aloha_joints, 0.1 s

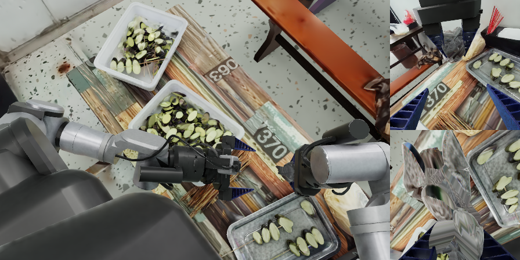R joints -77 -34 63 -74 -74 78 10, 445 -56 183, 11 8 -99, -70 -70 -14, 46. L joints -6 41 -46 -119 -20 23 55, 366 21 187, 72 -61 -33, -68 -70 -20, 103. Camera 148 -2 930, 22 26 -94, 77 -63 0
[-0.103, 0.720, -0.806, -2.077, -0.352, 0.394, 0.956, 1.00, -1.342, -0.597, 1.100, -1.293, -1.294, 1.361, 0.174, 0.44]

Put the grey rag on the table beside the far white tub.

[-0.194, 0.661, -0.824, -2.010, -0.303, 0.418, 0.990, 1.00, -1.342, -0.597, 1.100, -1.293, -1.294, 1.361, 0.174, 0.38]
